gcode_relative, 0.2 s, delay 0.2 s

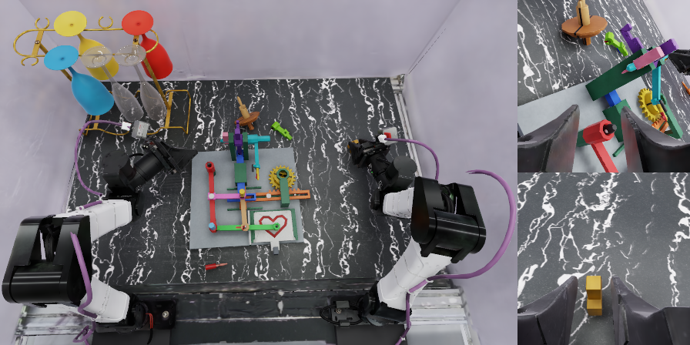R 479 -335 59, 95 28 -14, 28 -96 0, 32. L 425 175 129, 74 -66 -13, -44 -61 66, 40. Camera 73 -3 839, 37 -2 -93, -2 -100 1

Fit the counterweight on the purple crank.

T1 G91 G1 X0.0 Y0.0 Z0.0 A0.0 B0.0 C0.0 S31.8
T2 G91 G1 X0.0 Y0.0 Z0.0 A0.0 B0.0 C0.0 S40.4
